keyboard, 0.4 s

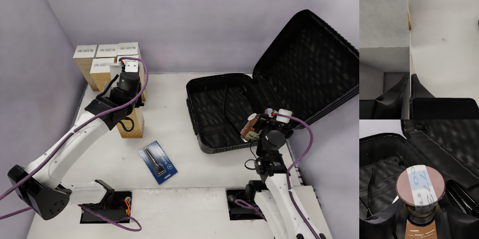R 369 637 404, 34 1 94, 94 1 -34, 33. L -169 570 458, -3 51 86, 100 3 1, 4. Camera 852, 1 85 52, 100 -1 0

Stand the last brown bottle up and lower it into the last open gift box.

R> d1 e8 x33 L> d52 r1 s7 q2 x4
